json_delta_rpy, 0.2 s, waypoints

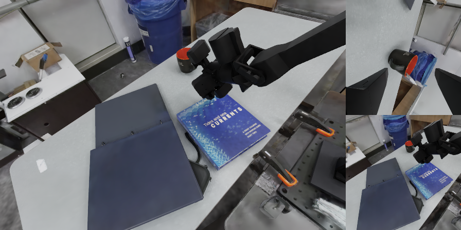R 474 -65 145, 81 -31 -50, 55 11 83, 61. Camera 228 323 516, 45 -40 -80, -79 -60 -14

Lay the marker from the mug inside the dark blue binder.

{"arm": {"position": {"x": 8.9, "y": -11.8, "z": 1.0}, "rotation": {"roll": -4.6, "pitch": 2.0, "yaw": 0.5}, "grip": 0.74}}
